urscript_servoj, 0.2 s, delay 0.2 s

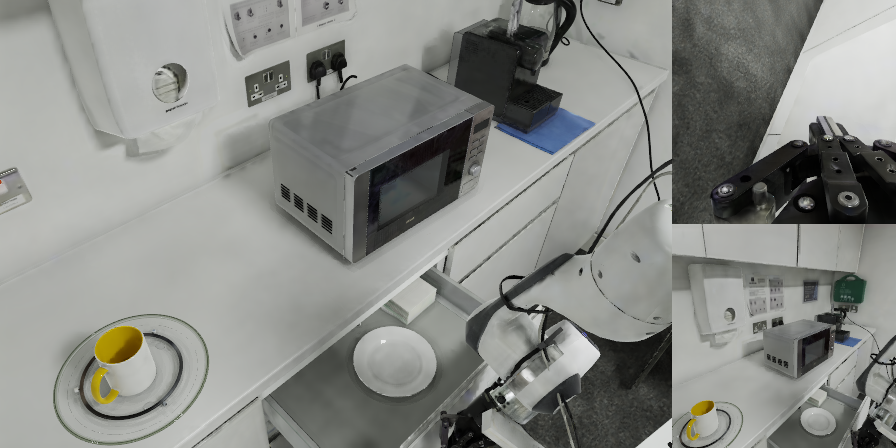R joints 15 6 -2 -161 98 141 -37, 325 173 -95, 11 65 -75, 64 52 56, 0. Camera 42 561 862, 64 -39 -66, -52 -85 0
servoj([0.2705, 0.1063, -0.0411, -2.8082, 1.7062, 2.4533, -0.6486])
rq_move(255)

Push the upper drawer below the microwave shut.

servoj([0.2689, 0.0987, -0.0387, -2.8105, 1.7019, 2.4541, -0.6406])
